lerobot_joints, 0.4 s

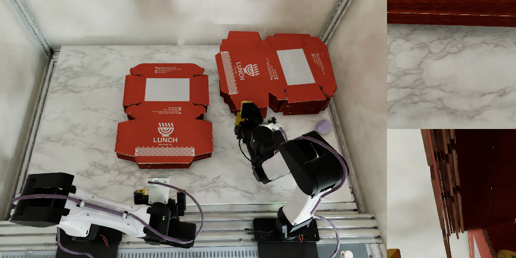R joints 24 100 18 75 12 100, 380 -181 122, 97 19 -12, -15 11 -98, 53. L joints -95 87 48 -58 -48 -100, 99 83 96, 74 0 -67, 0 -100 0, 93. Camera -136 0 967, 46 -1 -89, 0 -100 2
{"right_j1.pos": 23.9, "right_j2.pos": 100.4, "right_j3.pos": 18.3, "right_j4.pos": 75.0, "right_j5.pos": 11.9, "right_j6.pos": 100.3, "right_grip.pos": 57, "left_j1.pos": -94.8, "left_j2.pos": 86.7, "left_j3.pos": 47.6, "left_j4.pos": -57.9, "left_j5.pos": -48.5, "left_j6.pos": -99.9, "left_grip.pos": 100}

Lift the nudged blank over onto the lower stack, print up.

{"right_j1.pos": 25.1, "right_j2.pos": 104.2, "right_j3.pos": 22.2, "right_j4.pos": 78.5, "right_j5.pos": 16.9, "right_j6.pos": 91.0, "right_grip.pos": 15, "left_j1.pos": -94.8, "left_j2.pos": 86.7, "left_j3.pos": 47.6, "left_j4.pos": -57.9, "left_j5.pos": -48.5, "left_j6.pos": -99.9, "left_grip.pos": 100}
